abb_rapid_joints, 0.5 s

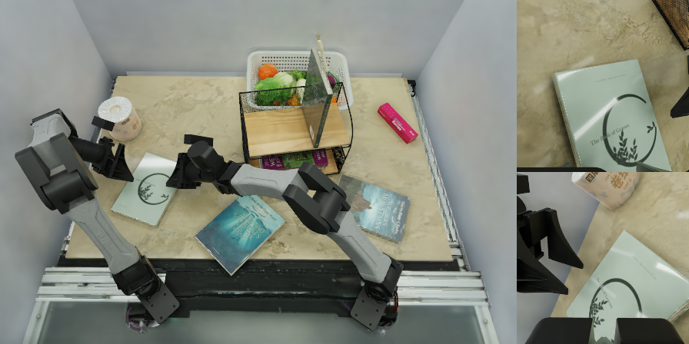R joints 2 138 101 10 -11 51, 277 278 69, 29 84 -45, 40 -53 -75, 0. L joints 79 121 91 -77 39 68, 305 416 65, 16 -65 -74, -53 -69 49, 69. Camera -158 14 939, 49 0 -87, 1 -100 1
T_ROB_R: MoveAbsJ [2.2,137.9,100.6,10.1,-11.0,51.1], vmax, fine, tool0;
T_ROB_R: g_MoveTo 0.0;
T_ROB_L: MoveAbsJ [79.0,120.6,90.7,-76.8,39.3,68.5], vmax, fine, tool0;
T_ROB_L: g_MoveTo 69.0;

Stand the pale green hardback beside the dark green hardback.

T_ROB_R: MoveAbsJ [2.1,138.2,100.5,10.0,-11.1,50.9], vmax, fine, tool0;
T_ROB_L: MoveAbsJ [79.0,120.5,90.1,-76.1,39.3,68.2], vmax, fine, tool0;
T_ROB_L: g_MoveTo 68.3;
